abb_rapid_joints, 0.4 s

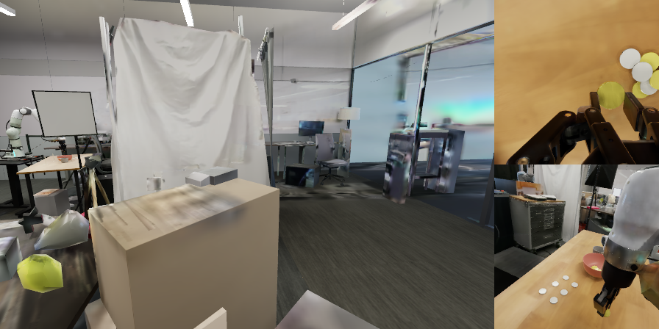R joints 25 18 -6 -134 2 153 17, 489 166 93, 0 0 -100, -1 100 0, 27. Camera 2899 -3476 615, 7 98 -20, 100 -7 0
MoveAbsJ [24.9,18.1,-6.0,-134.4,1.8,153.0,17.0], vmax, fine, tool0;
g_MoveTo 26.9;

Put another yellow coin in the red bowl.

MoveAbsJ [23.2,18.7,-5.9,-133.5,2.0,152.6,13.9], vmax, fine, tool0;
g_MoveTo 0.2;
